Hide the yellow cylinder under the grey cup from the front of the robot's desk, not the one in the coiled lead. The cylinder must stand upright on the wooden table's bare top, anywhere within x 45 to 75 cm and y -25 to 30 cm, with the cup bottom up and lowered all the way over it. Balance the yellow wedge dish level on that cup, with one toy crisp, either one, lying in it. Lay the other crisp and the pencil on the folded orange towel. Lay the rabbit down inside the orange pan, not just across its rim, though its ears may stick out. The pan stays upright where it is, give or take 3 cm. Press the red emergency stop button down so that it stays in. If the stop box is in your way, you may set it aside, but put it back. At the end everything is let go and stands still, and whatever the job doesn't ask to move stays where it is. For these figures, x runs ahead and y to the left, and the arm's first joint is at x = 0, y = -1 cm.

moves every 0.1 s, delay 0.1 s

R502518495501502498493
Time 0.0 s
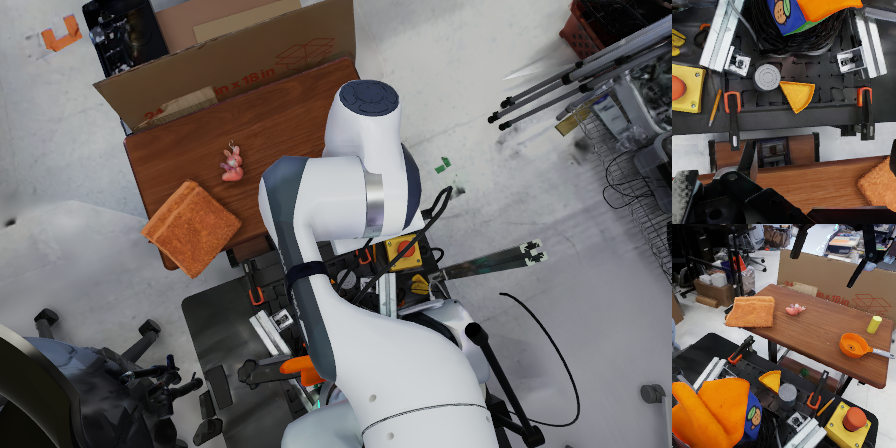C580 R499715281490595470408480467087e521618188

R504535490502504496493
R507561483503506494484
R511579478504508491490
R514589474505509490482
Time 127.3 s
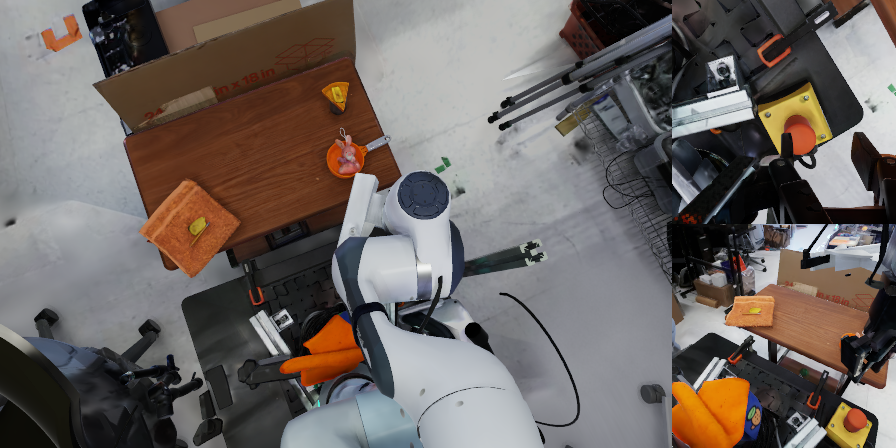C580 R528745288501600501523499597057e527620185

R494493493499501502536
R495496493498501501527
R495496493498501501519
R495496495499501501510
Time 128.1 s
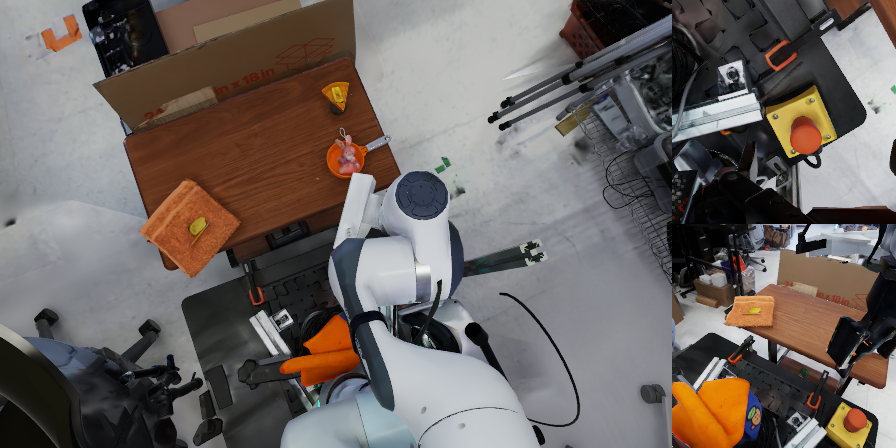C580 R527744286500600500524500597088e528621181

hold
R501502499
hold
hold
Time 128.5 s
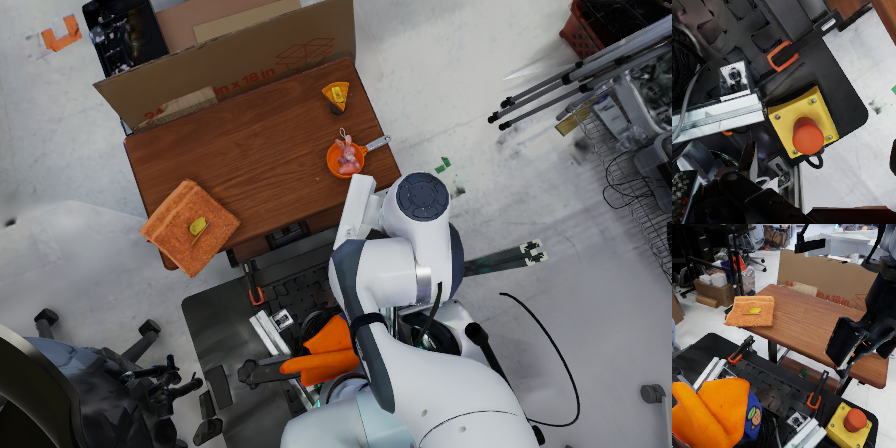C580 R527744286500600499524501597088e528621181

hold
hold
hold
hold
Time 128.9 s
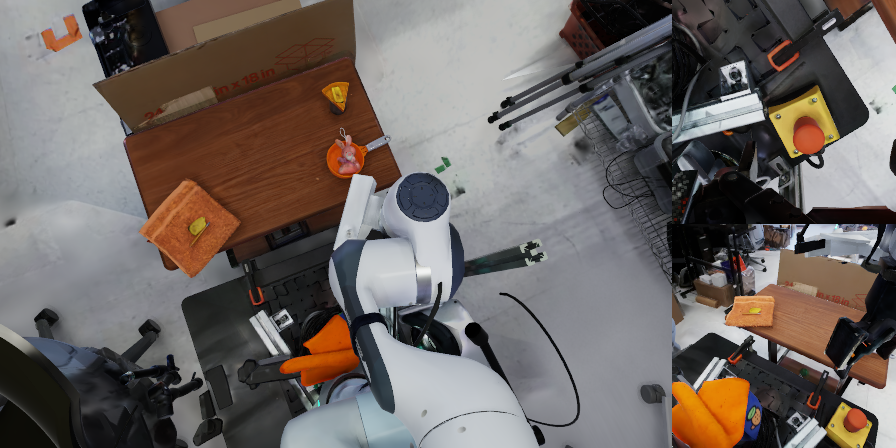C580 R527744286500600499524501597088e528621181

hold
hold
hold
hold
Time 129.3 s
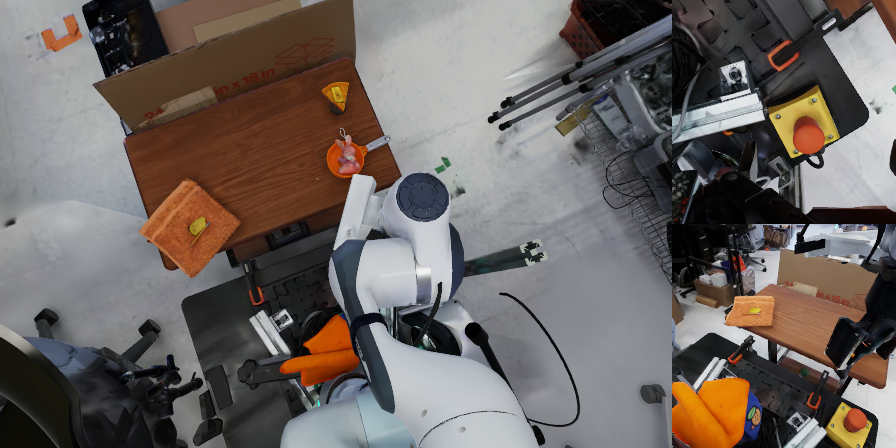C580 R527744286500600499524501597088e528621181

hold
hold
hold
hold
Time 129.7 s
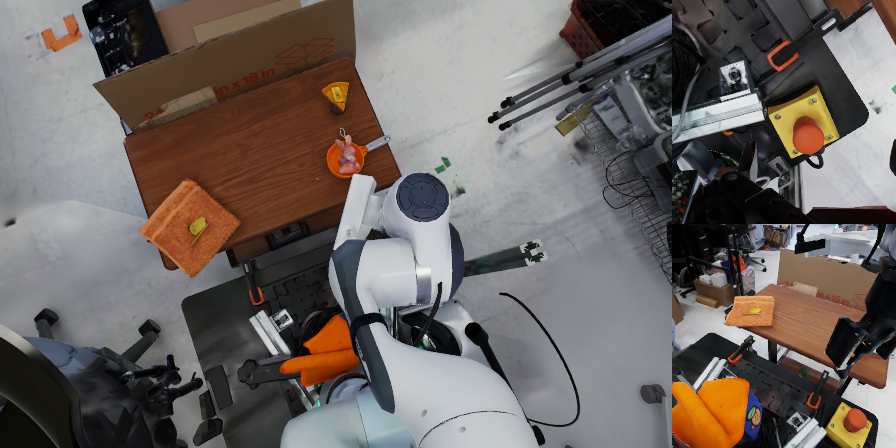C580 R527744286500600500524500597088e528621181

done
